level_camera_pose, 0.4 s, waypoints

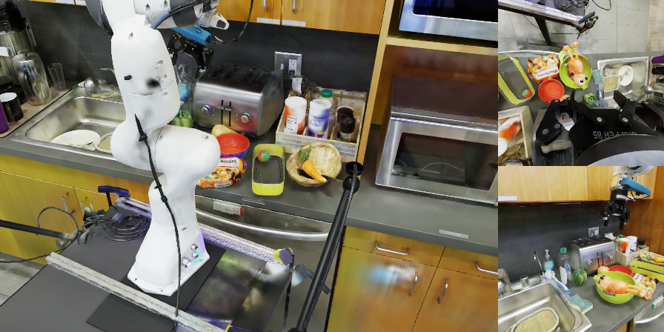R -210 559 1263, -33 94 -3, -87 -29 40, 83. Camera 897, 0 60 80, 100 0 0
R448640566467594497413471540083

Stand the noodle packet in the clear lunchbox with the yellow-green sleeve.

R454645561475597494409479537066
